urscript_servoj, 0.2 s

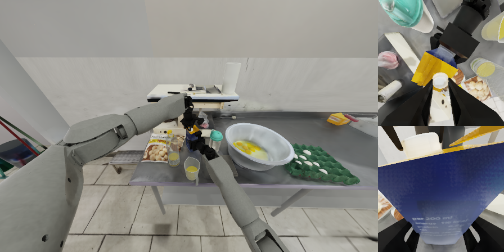R joints -20 -4 23 85 -10 -23 4, 752 29 99, 87 45 -20, 46 -89 0, 66. L joints 86 26 -87 -65 1 7 80, 749 49 206, 8 -15 -99, -84 53 -15, 31. Torso joints -345. Base. Camera 154 60 644, 82 0 -57, 0 -100 0
servoj([-0.3410, -0.0736, 0.4038, 1.4809, -0.1818, -0.3930, 0.0763]) # right
rq_move(68) # right
servoj([1.5035, 0.4457, -1.5236, -1.1403, 0.0181, 0.1203, 1.4007]) # left
rq_move(167) # left
set_torso([-0.345])
set_base([0.000, 0.000, 0.0000])

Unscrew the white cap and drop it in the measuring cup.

rq_move(184) # right
servoj([1.4799, 0.4425, -1.4827, -1.1380, 0.0749, 0.6421, 1.3881]) # left
rq_move(198) # left
